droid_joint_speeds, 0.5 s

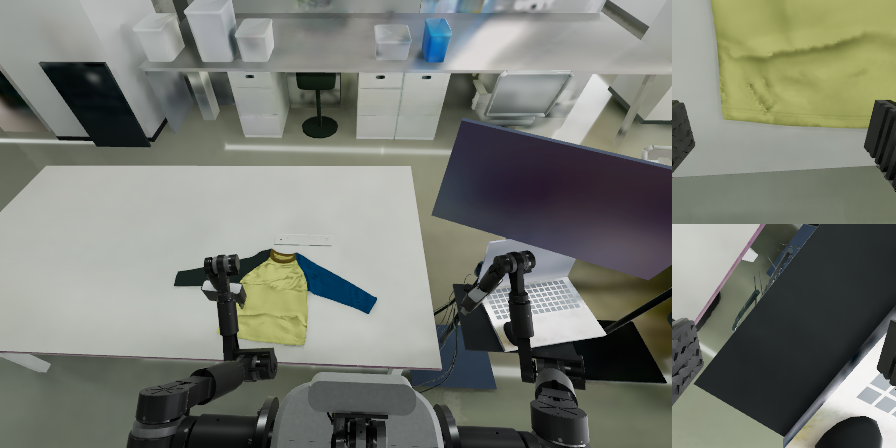R joints -59 60 88 -106 38 132 -26, 490 -438 222, 3 0 -100, 64 -77 2, 80. L joints -117 -101 85 -104 16 128 15, 492 474 156, 1 0 -100, -8 -100 0, 80. Camera -71 23 1336, 64 4 -77, 4 -100 -1

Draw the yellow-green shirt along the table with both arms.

[0.00, 0.00, 0.00, 0.00, 0.00, 0.00, 0.00, 0.00, 0.32, 0.37, -0.12, 0.22, -0.46, -0.50, 0.22, 0.00]
